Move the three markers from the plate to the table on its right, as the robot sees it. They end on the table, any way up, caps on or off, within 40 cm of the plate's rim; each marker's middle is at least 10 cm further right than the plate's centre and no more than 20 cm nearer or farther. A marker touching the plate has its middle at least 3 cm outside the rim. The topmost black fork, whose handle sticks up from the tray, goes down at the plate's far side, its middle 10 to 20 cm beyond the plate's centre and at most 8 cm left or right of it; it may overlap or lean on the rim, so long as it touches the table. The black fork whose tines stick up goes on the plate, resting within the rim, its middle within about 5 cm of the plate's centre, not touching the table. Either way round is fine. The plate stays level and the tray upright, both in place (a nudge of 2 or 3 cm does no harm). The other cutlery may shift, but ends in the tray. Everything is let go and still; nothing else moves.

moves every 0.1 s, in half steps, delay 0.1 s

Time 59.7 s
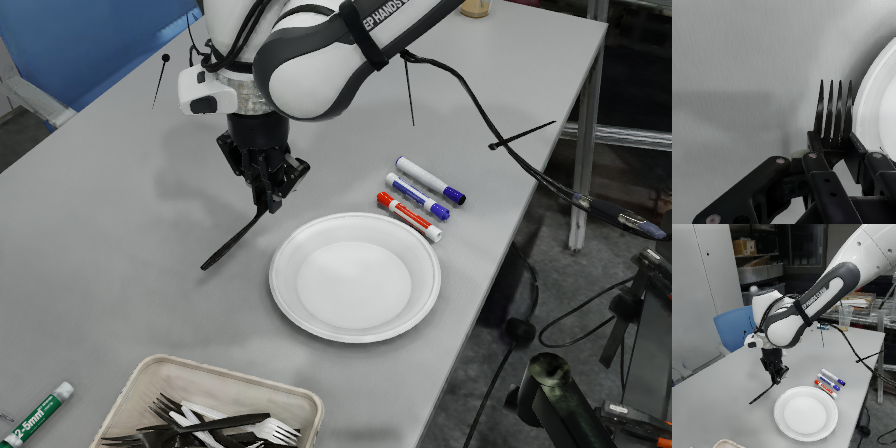C545 R479669427502600503582500442023e580548395

R467576507497490504490
R467556507497492504490
R466546509499492504490
R469532508499494504490
R471526508499494504490
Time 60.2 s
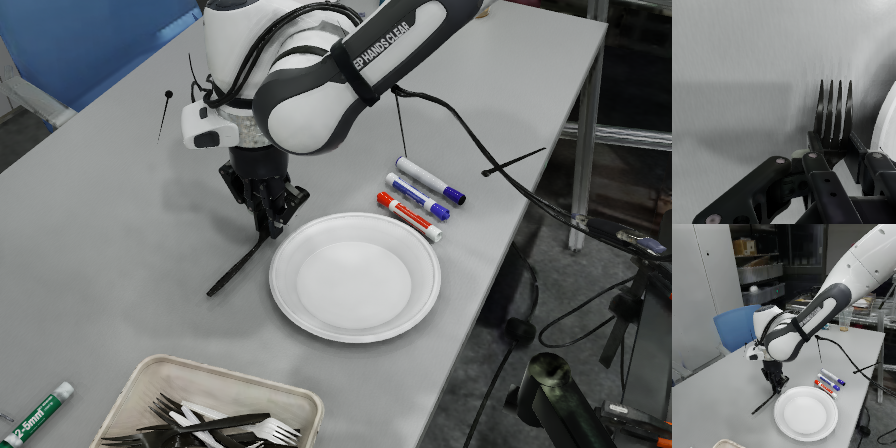C545 R478680427503600501583498444023e576555397

R473520508499494506490
R473518508499494506490
R475518507499494504490
R477518507497494504490
R479518505497494504490
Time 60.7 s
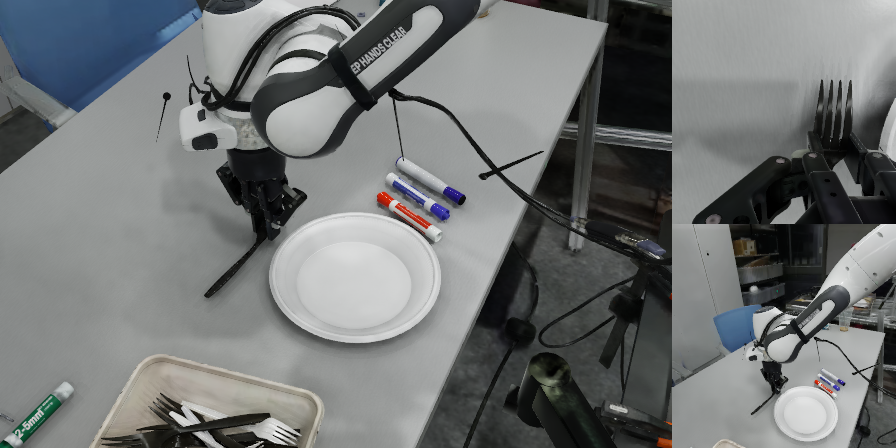C545 R477680428502600502583499444023e576556397

R483514504
R490508501
R494500499
R498496498
R501496496
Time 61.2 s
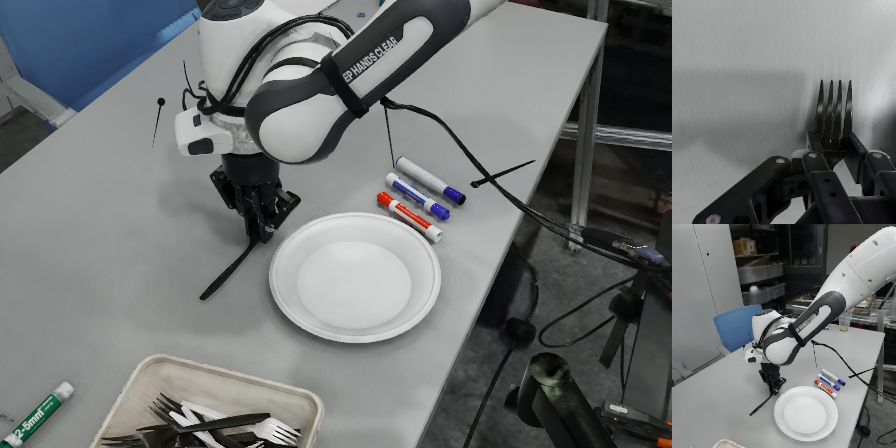C545 R474683429501600501584500446023e574560398

R503496494
R505496495
R505498497
R504498499
R504496499
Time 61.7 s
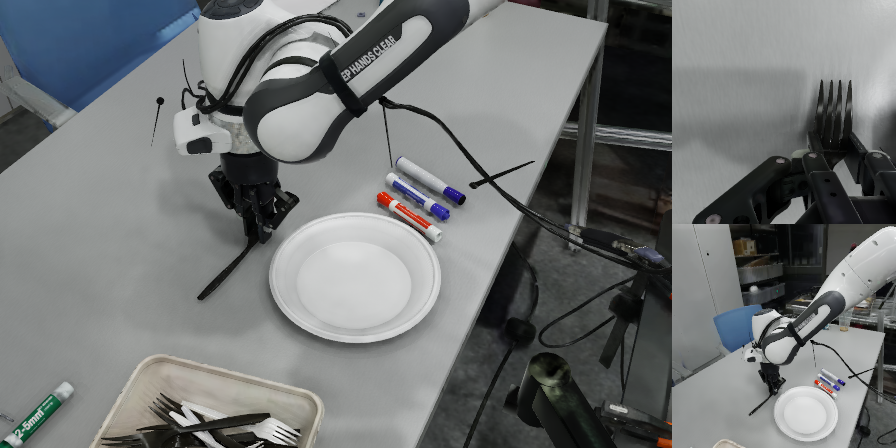C545 R474683428500600501584500446023e574560398

R504496499
R504496499
R504496499
R504496499
R504496499
R504496499
R504496499
R504498499
R506498499
R506498499
R506500499
R504500499500500498514
R504500499500500500507
R502482498500500500507
R502464500
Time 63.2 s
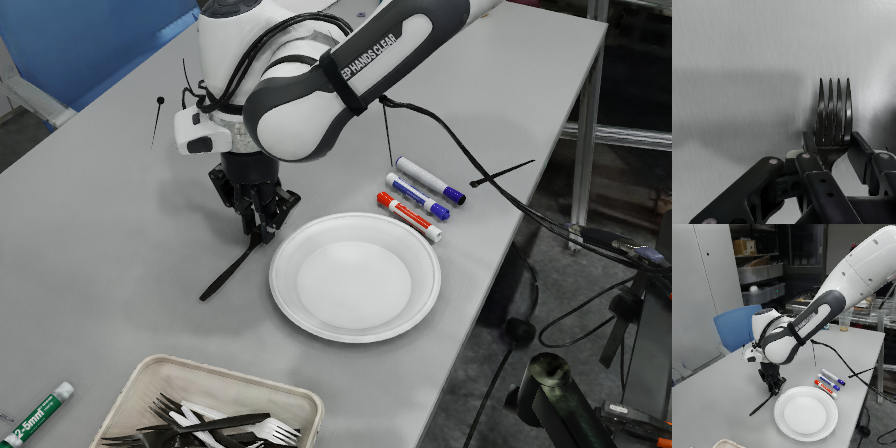C545 R474682428501600501584499446030e574559398

R501434496500502500500
R501410492500506502500
R502398458497514504500
R503396422495522505500
R509428380493534507500
